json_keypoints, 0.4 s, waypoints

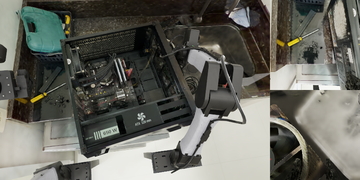R 501 -344 13, 51 -12 -85, -67 -67 -31, 32. L 270 274 305, 45 -2 -89, 0 -100 3, 94. Camera 60 -2 739, 34 -12 -93, -13 -99 8
{"right": {"points": [440.0, -329.7, 115.6, 518.4, -326.3, 21.2, 483.4, -361.1, 5.1]}, "left": {"points": [216.2, 277.1, 412.4, 270.1, 217.3, 306.7, 269.7, 331.2, 303.5]}}

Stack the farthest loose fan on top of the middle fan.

{"right": {"points": [450.0, -352.7, 160.2, 517.1, -359.7, 60.5, 503.6, -373.1, 54.4]}, "left": {"points": [216.1, 277.1, 412.5, 270.1, 217.2, 306.9, 269.7, 331.2, 303.6]}}
